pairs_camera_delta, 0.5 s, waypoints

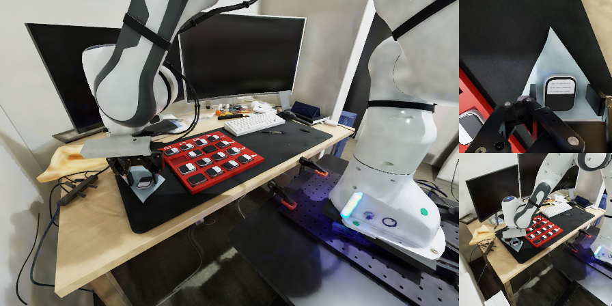R -255 85 533, -1 86 51, -99 5 -10, 66. Camera 368, 1 -86 -52

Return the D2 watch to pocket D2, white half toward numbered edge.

position x=+1 y=-1 z=+3 rotation rx=+0.4 ry=-0.8 rz=-0.7 grip=+1
